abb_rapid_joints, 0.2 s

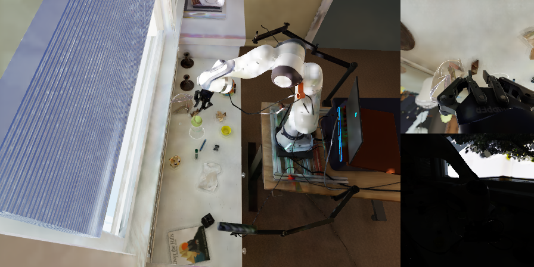R joints -7 16 -11 -131 66 150 -121, 555 -134 53, 40 31 -86, -71 70 -7, 38. Camera 473 728 1394, 4 -46 -89, -100 -7 0
MoveAbsJ [-6.9,16.3,-11.3,-131.2,66.1,149.7,-120.9], vmax, fine, tool0;
g_MoveTo 37.6;

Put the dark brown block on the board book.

MoveAbsJ [-6.8,18.6,-10.5,-129.7,68.3,150.7,-122.2], vmax, fine, tool0;
g_MoveTo 38.1;
